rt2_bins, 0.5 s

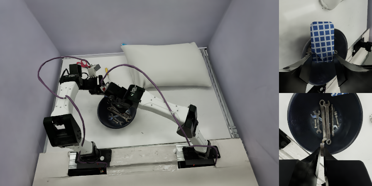R 212 136 192, 29 38 -88, 77 -64 -2, 8. L 328 226 172, 32 -68 -66, -27 -73 63, 51. Camera -111 41 969, 47 -1 -88, -3 -100 -1

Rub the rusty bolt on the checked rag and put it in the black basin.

0 126 154 95 127 129 140 254 146 170 123 154 111 139 220
